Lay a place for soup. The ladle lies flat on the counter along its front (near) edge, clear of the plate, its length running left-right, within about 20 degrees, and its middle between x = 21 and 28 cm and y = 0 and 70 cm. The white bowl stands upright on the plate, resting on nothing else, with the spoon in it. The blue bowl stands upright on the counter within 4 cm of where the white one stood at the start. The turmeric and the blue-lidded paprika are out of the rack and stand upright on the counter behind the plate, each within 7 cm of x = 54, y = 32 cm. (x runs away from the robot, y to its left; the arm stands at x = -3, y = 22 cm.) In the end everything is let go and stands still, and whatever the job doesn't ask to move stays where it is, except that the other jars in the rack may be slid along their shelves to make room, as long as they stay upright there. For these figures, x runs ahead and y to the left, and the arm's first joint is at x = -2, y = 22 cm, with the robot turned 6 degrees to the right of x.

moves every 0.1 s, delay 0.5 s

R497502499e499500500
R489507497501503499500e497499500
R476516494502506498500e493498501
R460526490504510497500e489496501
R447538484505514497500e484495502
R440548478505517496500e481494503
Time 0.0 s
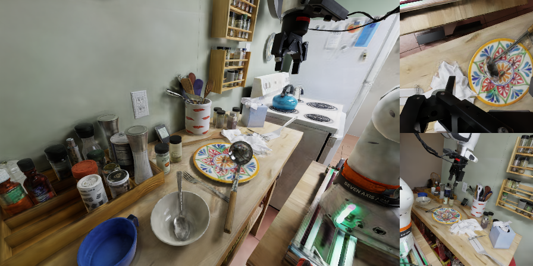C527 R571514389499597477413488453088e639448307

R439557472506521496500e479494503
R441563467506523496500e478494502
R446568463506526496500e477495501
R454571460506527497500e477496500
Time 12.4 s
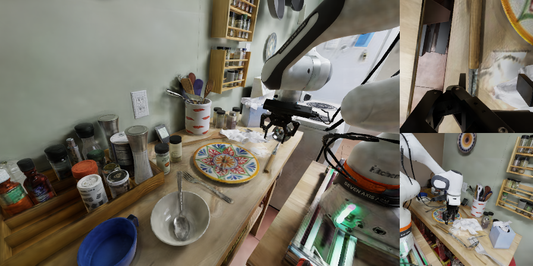C527 R580577396500600501416500553065e588458290

R502496491499503499500
R501496493
R500497494
R501499496
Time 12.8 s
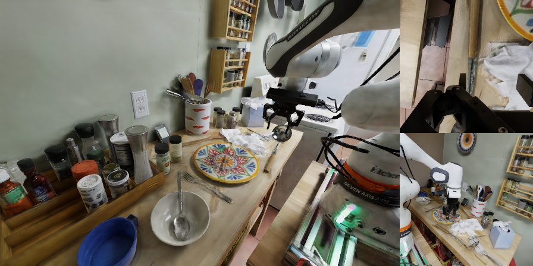C527 R581569397501600505415499553065e589466280

R502500498
R503501500
R502501500
hold
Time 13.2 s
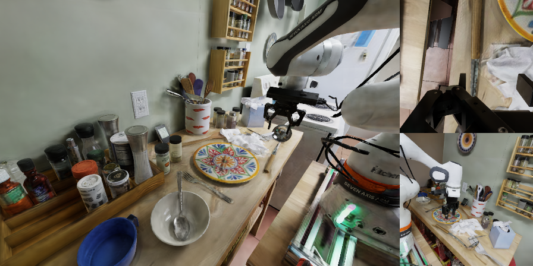C527 R581568395502600503417500555065e589467279

hold
hold
hold
R496499502500498501500e499496504
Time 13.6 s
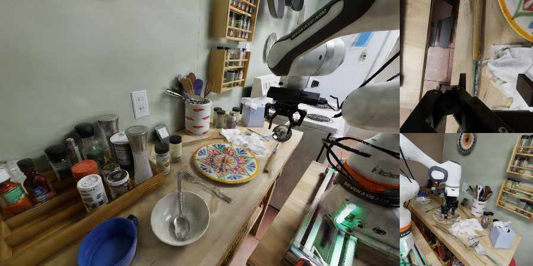C527 R582567394503600504417500556065e591468277

R487495505500495503500e502492507
R474487510501490507500e507486511
R457478516502484511500e513478517
R441468521503479516500e518470524
R429459528504475520500e523462534
R422449535505472524500e526456544
R419441543507471527500e528451553
R421433552509470528500e529450563
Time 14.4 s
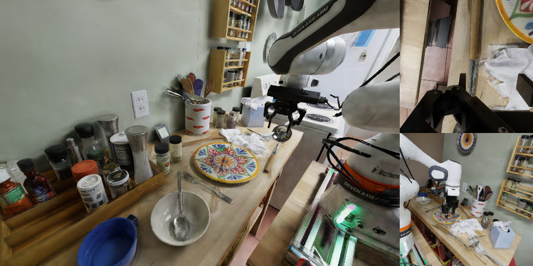C527 R579565395500600505415498552065e592467277

R427427562512471529500e529450571
R436424573515472528500e528453579
R448425585517475527500e525457585
R462429597520478524500e521463591
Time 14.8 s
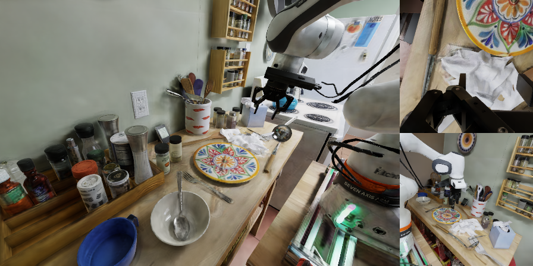C527 R562552401482598509407481530065e598461282

R476437608522481521500e516469594
R489447617525484517500e511476597
R501458624527487512500e505484597
R512469627528490507500e499491595
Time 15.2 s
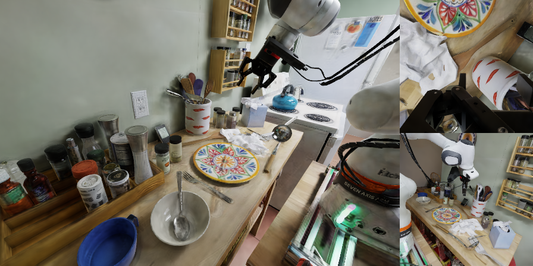C527 R544529417455588513411454498065e607450296

R521480628529493502500e493498591
R528488625529495498500e488504587
R533495620529496493500e484509581
R535499612528497490500e480512574
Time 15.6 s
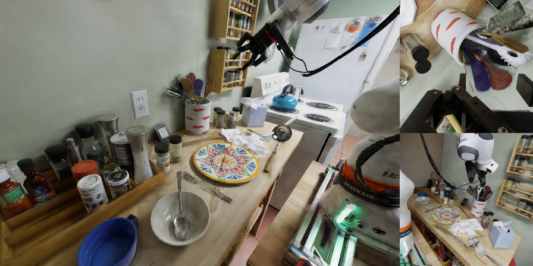C527 R541506449434571523426441468065e614441320

R534500603527498487500e478515567
R532501593526498485500e478517560
R529500582524498485500e477518553
R524500571521498485500e477518545
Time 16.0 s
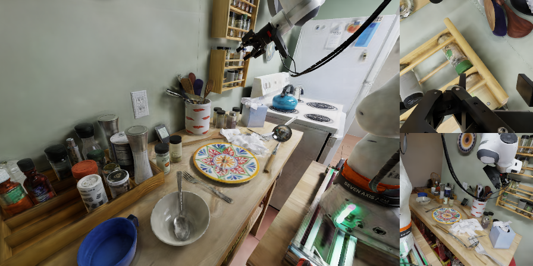C527 R551501478432564536428451451065e614440339

R518499559518498486500e479517538
R512498548515498488500e482514530
R505498536512499492500e485512523
R500499525508500495500e489509516
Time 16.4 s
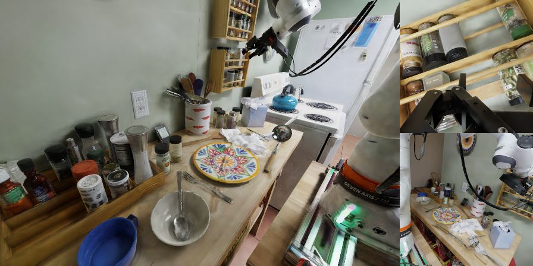C527 R565501504439561550424474440065e610443355

R497499517506500497500
R495500513504500499500
R495500511504500499500
R496500510503500499500
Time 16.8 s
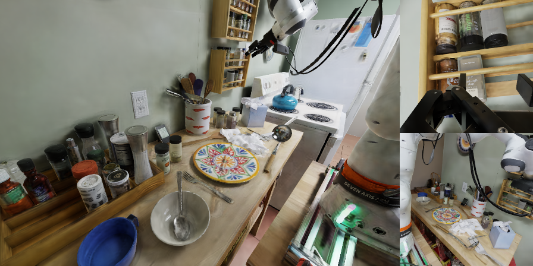C527 R573501519446561559424495435065e606446364

R496501510503500500500
R496501509
R497502507
R499501504
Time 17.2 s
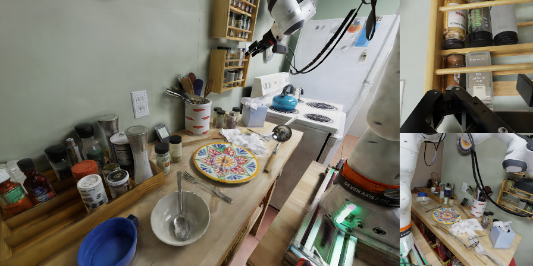C527 R573501521447560560424498435065e605447366

hold
hold
R501498499
R500499498
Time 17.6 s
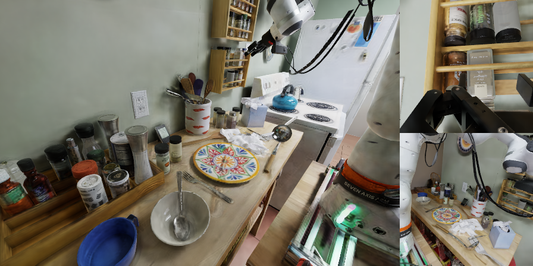C527 R572501523447559561424499435065e604448367

R500500498
R500500498
R500500498
R500500498
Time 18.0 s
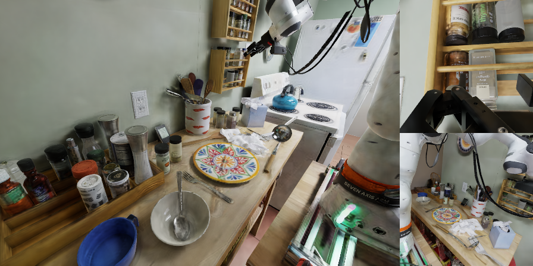C527 R572501524448559561424500435065e603448368

R500500498
R500500498
R494502508
R490504517
R487505524
R485507527
R488507522
R488506519
R489504516
R489502514
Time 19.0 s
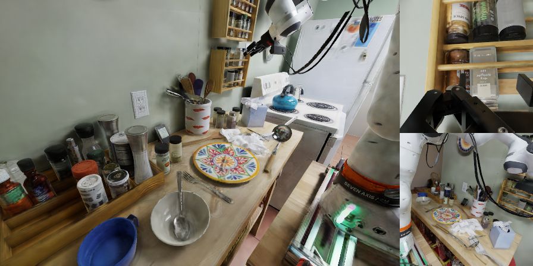C527 R571501526447558562424500435065e602449370

R489501513
R489502513
R491502511
R491502510
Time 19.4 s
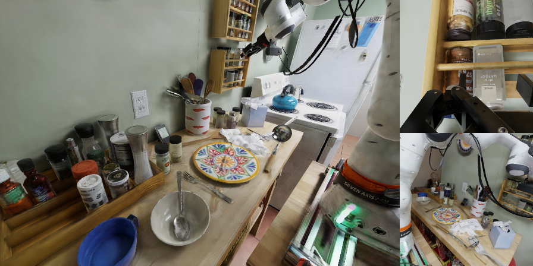C527 R568502530448559562424502435065e600452374

R490502508
R492502507
R494502506
R496502505
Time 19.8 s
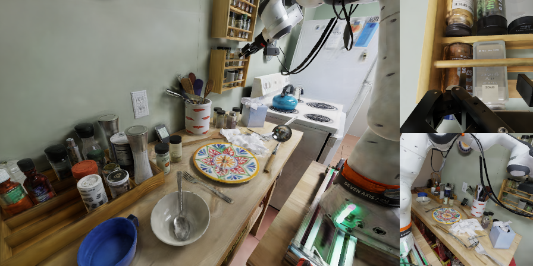C527 R565503533448558562424502435065e598454376

R497502504
R497501504
R498502504
R499501503
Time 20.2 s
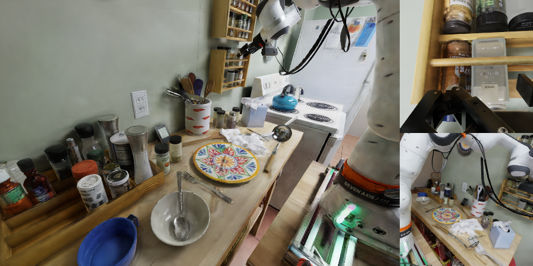C527 R564503534448558562424502435065e598454377

R500501502
hold
hold
hold
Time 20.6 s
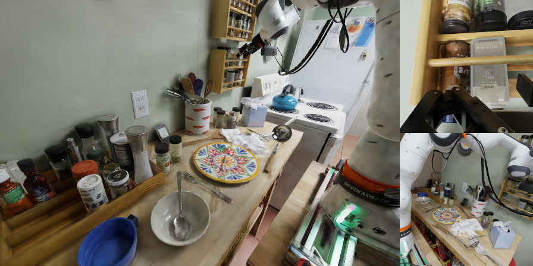C527 R563503534447558562424500435065e597455378

hold
R500500499500500499460
R499501499500500499460
R496501495500500499460
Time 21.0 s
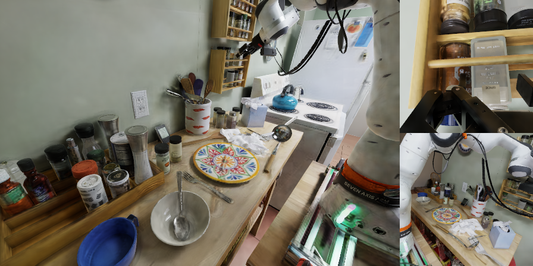C527 R563503535447559561424499435065e597455378

R492501491500501499460
R483500480500501499460
R475500469500501499460
R478500469500501500460
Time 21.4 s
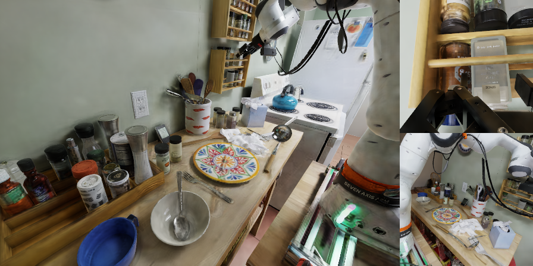C527 R563503535447559561424499435052e597456378

R476500461
R473501455
R474501455
R475501457
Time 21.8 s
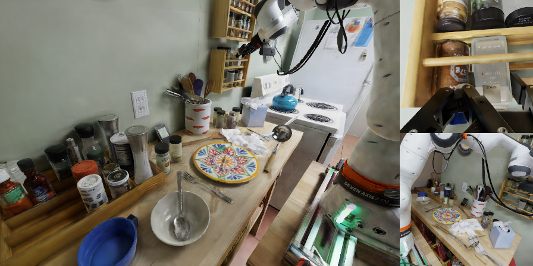C527 R560503534447559561424500435046e597455378

R482501464
R489501471
R498502475500500500514
R504502477500500500509
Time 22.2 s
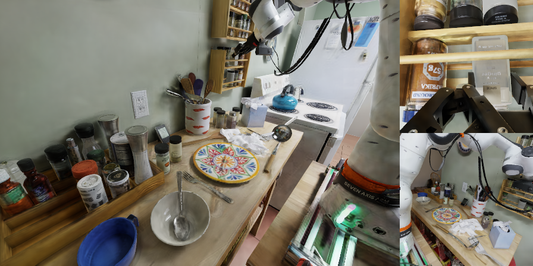C527 R553503528448559562424501436046e596453374

R518500470500501500517
R529498462500500500510
R531497460500500499507
R535497465500503499500
